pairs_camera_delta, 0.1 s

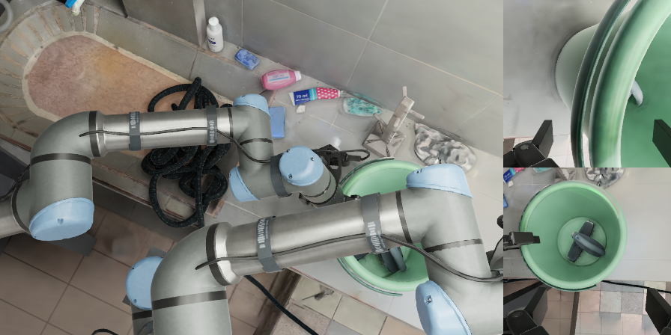R 378 164 938, 4 1 100, 90 43 -4, 87. L 213 102 1298, 40 35 85, 88 11 -46, 88. Camera 1535, 2 -26 -97

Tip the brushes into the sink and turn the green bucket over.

R: position x=+0 y=+0 z=+0 rotation rx=+0.1 ry=+0.0 rz=+0.0 | L: position x=+1 y=+1 z=+2 rotation rx=+0.0 ry=+0.0 rz=-0.1
